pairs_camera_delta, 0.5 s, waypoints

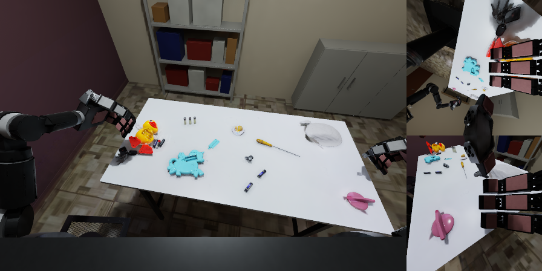R 697 80 745, -52 -60 61, 37 48 80, 8, tips -21 94 158, -33 105 136, -39 119 107, -36 137 82. L -296 -62 714, 84 -48 26, 2 -45 -89, 40, tips -23 -99 157, -32 -139 155, -38 -159 131, -36 -177 103. Base. Camera 738, 0 -64 -77

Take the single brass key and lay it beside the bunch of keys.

R: position x=-134 y=-23 z=-27 rotation rx=+22.1 ry=+1.9 rz=-23.3 grip=-1 thumb thumb_x=+0 thumb_y=+0 thumb_z=+0 index index_x=+0 index_y=+1 index_z=+1 middle middle_x=+0 middle_y=+1 middle_z=+1 ring ring_x=+0 ring_y=+1 ring_z=+1 | L: position x=+138 y=+12 z=-19 rotation rx=-13.8 ry=+19.2 rz=-6.0 grip=-6 thumb thumb_x=+0 thumb_y=+0 thumb_z=+0 index index_x=-2 index_y=+7 index_z=-5 middle middle_x=-2 middle_y=+6 middle_z=-5 ring ring_x=-2 ring_y=+6 ring_z=-4 | base forward=+0 left=+0 turn_left=+0.0
